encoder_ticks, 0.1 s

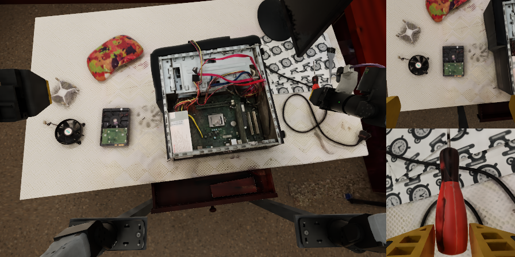R joints -11 114 49 8 -12 3, 411 -355 94, 56 9 -82, -13 -97 -20, 26. L joints 13 78 99 -84 5 11, 277 360 432, 45 2 -89, 2 -100 -1, 93. Camera 150 78 706, 24 -1 -97, -1 -100 0
1920,3341,2603,2136,1917,2087,26,2194,2937,3169,1094,2104,2175,93

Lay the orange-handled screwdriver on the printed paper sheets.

1896,3436,2741,2073,1892,2053,0,2194,2937,3169,1094,2104,2175,93
